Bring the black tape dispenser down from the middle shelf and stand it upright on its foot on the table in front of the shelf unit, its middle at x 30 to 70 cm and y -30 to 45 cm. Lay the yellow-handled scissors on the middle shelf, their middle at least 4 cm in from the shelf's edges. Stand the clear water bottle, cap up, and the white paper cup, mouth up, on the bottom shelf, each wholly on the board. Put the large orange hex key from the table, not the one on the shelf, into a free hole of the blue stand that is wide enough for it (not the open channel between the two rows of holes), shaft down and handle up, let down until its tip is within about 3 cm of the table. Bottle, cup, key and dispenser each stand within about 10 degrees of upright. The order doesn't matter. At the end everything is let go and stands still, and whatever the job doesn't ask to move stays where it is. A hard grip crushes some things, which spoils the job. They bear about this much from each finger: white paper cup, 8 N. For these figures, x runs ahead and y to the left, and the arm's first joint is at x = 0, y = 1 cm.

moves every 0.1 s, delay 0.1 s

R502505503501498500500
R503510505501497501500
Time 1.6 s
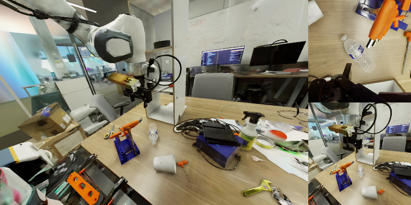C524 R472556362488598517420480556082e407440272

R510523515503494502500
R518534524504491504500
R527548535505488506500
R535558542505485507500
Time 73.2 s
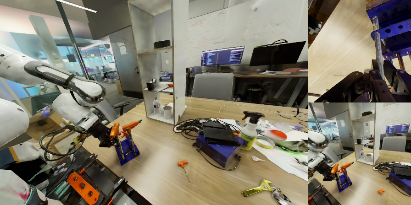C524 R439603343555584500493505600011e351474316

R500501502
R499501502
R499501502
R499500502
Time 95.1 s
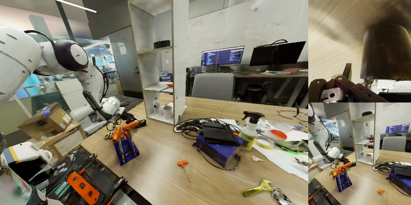C524 R446632425567574507485504599082e406491347

R499500497
hold
hold
hold
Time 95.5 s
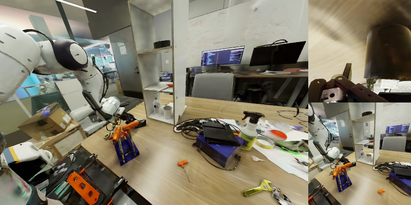C524 R446631424567574506485505599082e406491347

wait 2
R498495501
R496489500
R491476500
R488464498
R485455496
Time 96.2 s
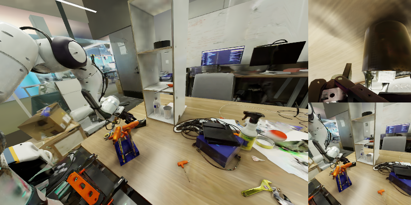C524 R445628425567574507485504599082e405488345

R484451494
R481452492496500501500
R478456491495499502500
R470469489489494504500
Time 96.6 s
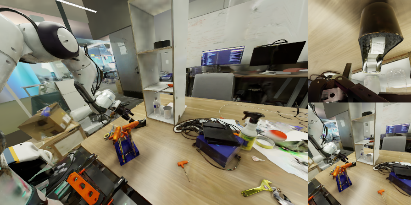C524 R441615425567574508484504599082e404479341

R463482489483489505500
R455497488476484507463
R450509489471480509463
R448517491469478511465
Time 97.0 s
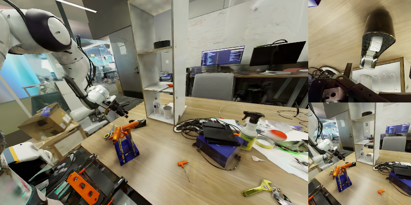C524 R429608423563577504471519594075e403474337

R449520495468477512475
R449522501468478514485
R448524505467479516494
R448523509467481519500
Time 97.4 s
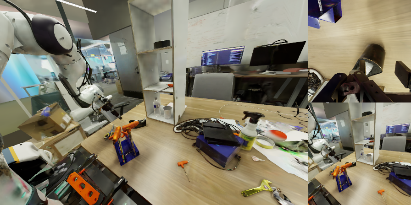C524 R414611418555583493447542574045e403475338

R448521511467483522500
R454521512469483524500
R461521512470482526500e503554526
R469523511471481528500
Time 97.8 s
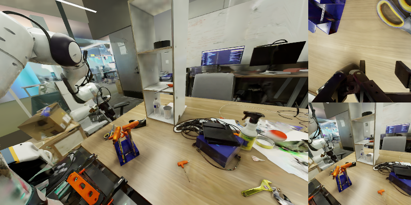C524 R399613418543587475426549545045e403483343

R474523509472480528500
R477523508474479529500
R478523507475479530500
R480523506476479529500
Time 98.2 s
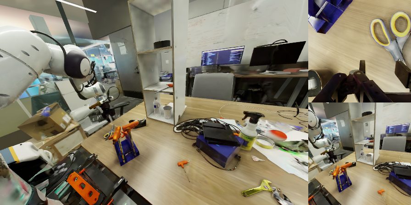C524 R393615418529587459408537513045e405494348

R482523505478480528500
R484522505481484524500
R485521505485488521500
R488519506489492516500
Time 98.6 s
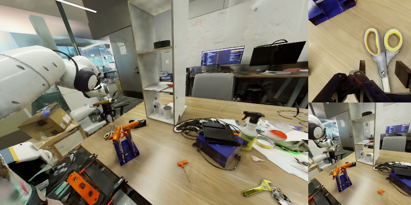C524 R390618417519582446402514486045e405507351

R489517506492495512500
R490514506495498507500
R491512505498501505500
R492510505499502503500e489521501
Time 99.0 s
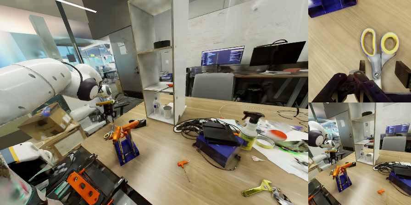C524 R388620418515579441403502478045e403517353

R493509503499502502500
R495508503
R498508505
R501505508
